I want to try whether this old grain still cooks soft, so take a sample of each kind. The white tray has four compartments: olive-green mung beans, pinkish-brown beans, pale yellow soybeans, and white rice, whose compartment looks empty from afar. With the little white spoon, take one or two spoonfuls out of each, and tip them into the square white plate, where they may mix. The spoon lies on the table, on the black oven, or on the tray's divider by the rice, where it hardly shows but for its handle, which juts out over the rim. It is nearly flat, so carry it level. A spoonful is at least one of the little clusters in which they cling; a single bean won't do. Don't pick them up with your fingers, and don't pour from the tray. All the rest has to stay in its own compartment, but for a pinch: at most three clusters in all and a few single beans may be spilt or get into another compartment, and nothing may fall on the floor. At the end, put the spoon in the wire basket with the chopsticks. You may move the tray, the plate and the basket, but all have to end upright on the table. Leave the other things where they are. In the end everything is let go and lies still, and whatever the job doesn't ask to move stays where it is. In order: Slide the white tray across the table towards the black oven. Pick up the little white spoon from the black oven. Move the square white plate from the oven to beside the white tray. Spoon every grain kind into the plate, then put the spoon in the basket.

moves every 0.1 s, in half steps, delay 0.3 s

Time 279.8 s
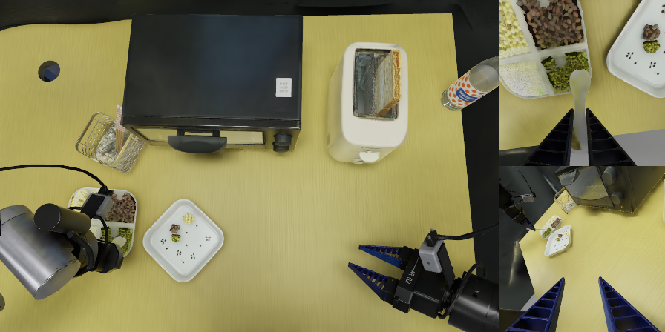C580 R544669239417542538556553564047e605625150 L418686236496600493598503479019e387605191

L449502510490492501490
L457502509492492501490
L474502506496494502490
L480506505496496502490
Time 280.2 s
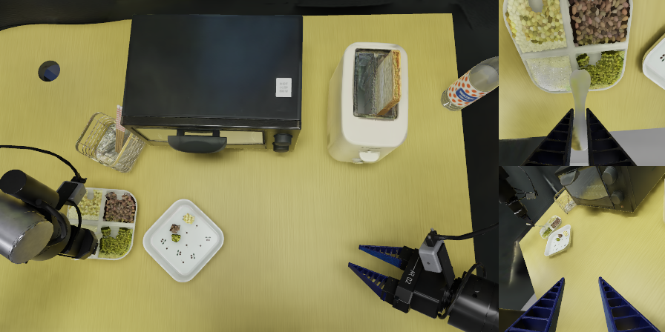C580 R544669239417542538556553564047e605625150 L404686239494599484599504486019e387601194

L480508503e501488514
L480506503496498502490e499484512
L482504503
L488504501
